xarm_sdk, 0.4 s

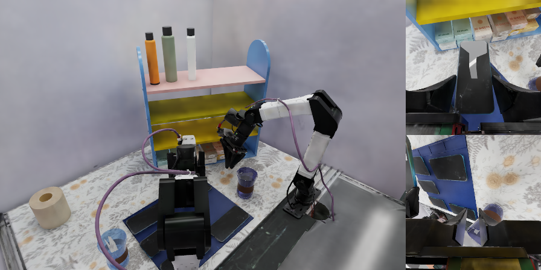R 276 -161 108, 25 45 -86, -17 -85 -50, 24. L 346 6 136, 69 -60 -41, -65 -76 1, 74. Camera -201 457 750, 60 -59 -54, -70 -71 0
right.set_servo_cartesian([276.5, -161.1, 107.7, -150.0, -7.7, -15.8])
right.set_gripper_position(233)
left.set_servo_cartesian([346.5, 6.1, 136.1, 178.1, -66.0, -38.6])
left.set_gripper_position(732)

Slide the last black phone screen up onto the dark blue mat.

left.set_servo_cartesian([295.5, 17.5, 133.6, 179.5, -73.0, -61.7])
left.set_gripper_position(492)
